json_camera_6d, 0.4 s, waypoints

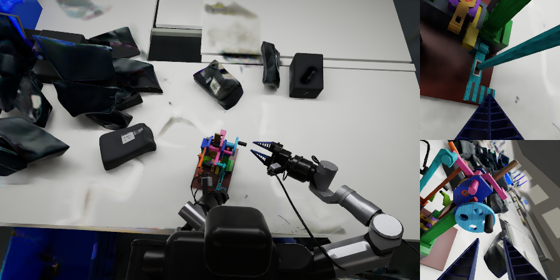R 179 29 1072, -87 -37 32, 18 -85 -50, 37. L 60 237 1235, 40 -26 88, 88 -18 -45, 0. Camera 1298, 2 -38 -93
{"right": {"position": [0.179, 0.029, 1.072], "rotation": [-0.452, 0.382, -0.806, 0.177, -0.847, -0.501], "gripper": 0.037}, "left": {"position": [0.060, 0.237, 1.235], "rotation": [-0.273, -0.950, -0.153, 0.875, -0.179, -0.449], "gripper": 0.000}}

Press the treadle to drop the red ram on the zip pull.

{"right": {"position": [0.179, 0.029, 1.071], "rotation": [-0.456, 0.372, -0.808, 0.175, -0.853, -0.492], "gripper": 0.038}, "left": {"position": [0.057, 0.253, 1.255], "rotation": [-0.268, -0.952, -0.149, 0.879, -0.178, -0.443], "gripper": 0.000}}
